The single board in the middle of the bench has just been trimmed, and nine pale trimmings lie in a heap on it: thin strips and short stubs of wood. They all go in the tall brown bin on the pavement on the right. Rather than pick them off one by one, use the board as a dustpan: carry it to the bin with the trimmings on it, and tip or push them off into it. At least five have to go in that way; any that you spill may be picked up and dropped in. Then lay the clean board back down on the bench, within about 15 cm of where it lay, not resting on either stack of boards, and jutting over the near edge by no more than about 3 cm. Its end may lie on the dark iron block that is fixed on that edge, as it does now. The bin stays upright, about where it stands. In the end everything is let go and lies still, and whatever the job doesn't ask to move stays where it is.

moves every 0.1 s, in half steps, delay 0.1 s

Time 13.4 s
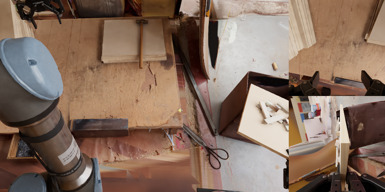C563 R611667289501531595481593470012 L409655404506598480596500528087

R512422525471500518490
R512428525473500516490
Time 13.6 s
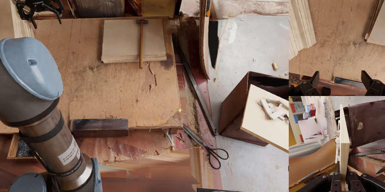C563 R612660291499539592476590462012 L409655404506598480596500528087

R511442521477500512490
R509456517481500511490
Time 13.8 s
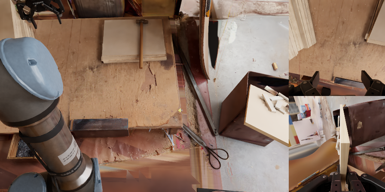C563 R613657292498543590474587459012 L409655404506598480596500528087

R505470510487500507490
R504482506492500503490
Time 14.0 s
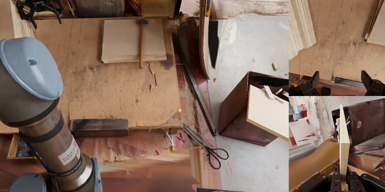C563 R613654293497546589472585455012 L409655404506598480596500528087

R502490504
R502496502
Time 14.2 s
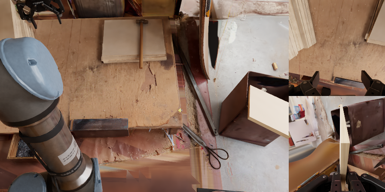C563 R613653294497548588471583453012 L409655404506598480596500528087

hold
hold
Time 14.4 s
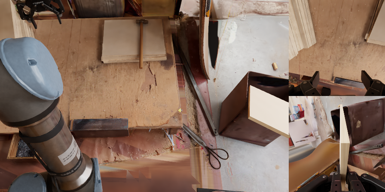C563 R613652294497548587471583453012 L409655404506598480596500528087

hold
hold
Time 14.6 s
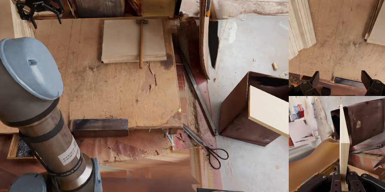C563 R614652294497549587471583453012 L409655404506598480596500528087

hold
hold
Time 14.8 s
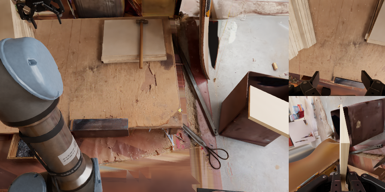C563 R614652294497549587471583452012 L409655404506598480596500528087

R489504507502494500490
R481510515504490498490
R458528529515478493490
R437546544521466489490
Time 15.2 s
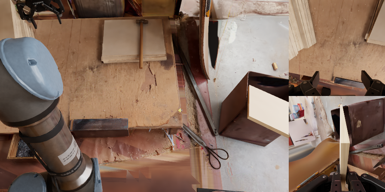C563 R612653295495548588473584453012 L409655404506598480596500528087

R416574552533456486490
R402596557543450483490
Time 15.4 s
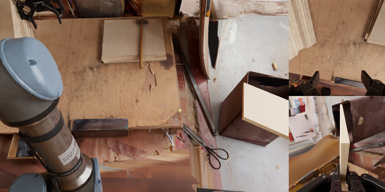C563 R610655297491545589477586454012 L409655404506598480596500528087

R394612555551448483490
R390622551555448484490
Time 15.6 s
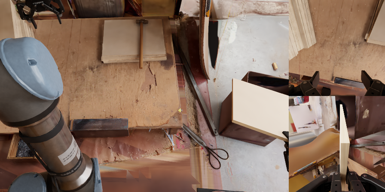C563 R603662302481535592486591462012 L409655404506598480596500528087

R389622544553448488490
R389618540551450489490
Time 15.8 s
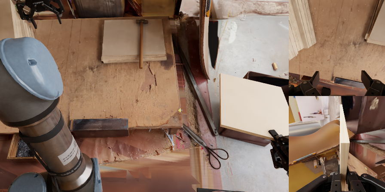C563 R597670305473525593493596472012 L409655404506598480596500528087

R381610534547448493490
R374602531542444497490
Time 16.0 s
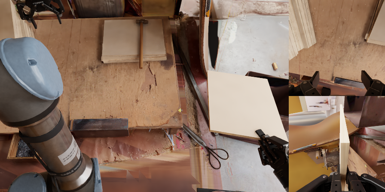C563 R590677308463516592497598481012 L409655404506598480596500528087

R354588526536436500490
R334578521532428502490
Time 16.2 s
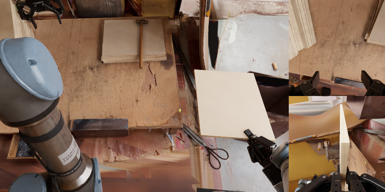C563 R585681310456511589499599488012 L409655404506598480596500528087

R314558527524424504490
R299540536516422503490
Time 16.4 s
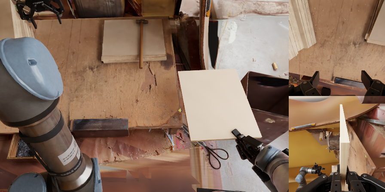C563 R576686312444505583500600494012 L409655404506598480596500528087

R294522556510428503490
R291512572504436502490
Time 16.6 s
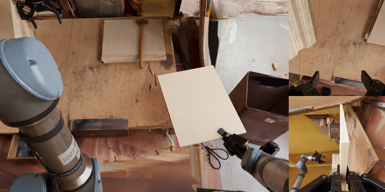C563 R564689314431501572501600499012 L409655404506598480596500528087

R286506584502450502490
R283502589500462502490
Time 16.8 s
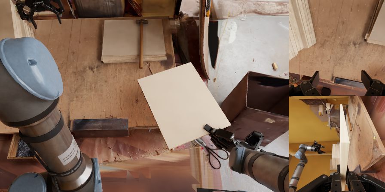C563 R552690318422500562500600500012 L409655404506598480596500528087

R280500587500476500490
R278500583500486500490
